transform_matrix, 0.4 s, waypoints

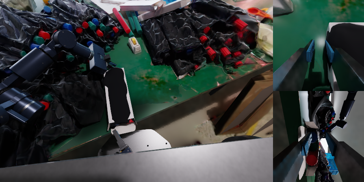R 238 78 42, 89 47 -1, 0 0 100, 32. L 630 77 35, 9 -64 -76, -99 -13 -1, 24. Base. Head -6 63. Camera 154 -7 619, 45 -5 -89, -10 -99 0
right matrix: -0.465 0.004 0.885 0.238 0.885 0.004 0.465 0.078 -0.002 1.000 -0.005 0.042; gripper: 0.032
left matrix: 0.090 -0.992 0.087 0.630 -0.757 -0.125 -0.641 0.077 0.647 -0.009 -0.762 0.035; gripper: 0.024
base: 0.000 0.000 0.000
head: -0.098 1.099

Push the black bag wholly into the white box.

right matrix: -0.467 0.003 0.884 0.258 0.884 0.000 0.467 0.085 0.001 1.000 -0.002 0.046; gripper: 0.033
left matrix: 0.090 -0.992 0.088 0.630 -0.757 -0.126 -0.641 0.077 0.647 -0.009 -0.762 0.035; gripper: 0.025
head: -0.099 1.098
